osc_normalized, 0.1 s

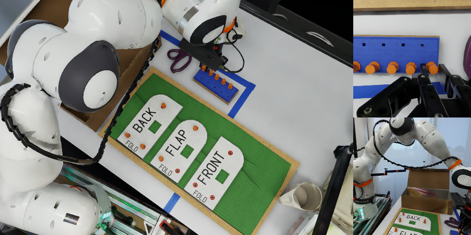R 583 -125 50, -20 4 -98, 19 98 0, 22. Camera 142 -297 1051, 22 17 -96, 45 -89 -5

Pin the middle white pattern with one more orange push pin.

[0.000, 0.000, 0.000, 0.000, 0.000, 0.000, 0.57]
